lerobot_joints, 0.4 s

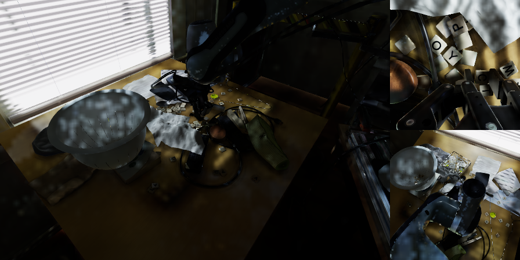R joints 0 44 -17 -101 19 143 103, 627 -182 17, 0 1 -100, 76 -65 -1, 28. Camera 479 479 542, 18 -73 -66, -97 -25 1
{"j1.pos": -0.3, "j2.pos": 44.1, "j3.pos": -17.1, "j4.pos": -100.9, "j5.pos": 18.9, "j6.pos": 142.6, "j7.pos": 103.5, "grip.pos": 32}

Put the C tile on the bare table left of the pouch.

{"j1.pos": -0.7, "j2.pos": 44.9, "j3.pos": -16.8, "j4.pos": -100.2, "j5.pos": 18.9, "j6.pos": 142.9, "j7.pos": 103.1, "grip.pos": 32}
